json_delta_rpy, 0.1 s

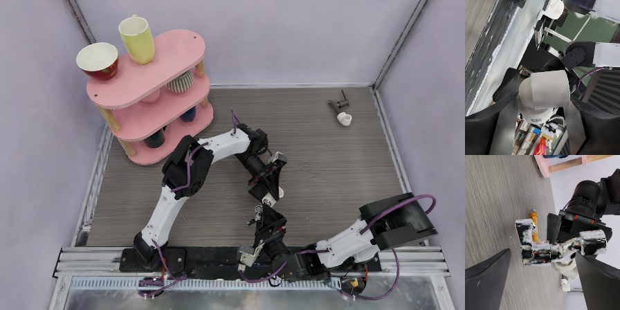R 101 -37 127, 80 58 -15, 30 -18 94, 76. L 157 -72 138, -71 -64 -30, 3 -45 89, 49. Camera -198 32 991, 52 2 -86, 0 -100 -2

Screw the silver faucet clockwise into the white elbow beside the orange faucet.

{"right": {"position": {"x": -2.3, "y": 3.2, "z": -0.1}, "grip": 0.87}, "left": {"position": {"x": -0.2, "y": -0.1, "z": 0.5}, "grip": 0.05}}
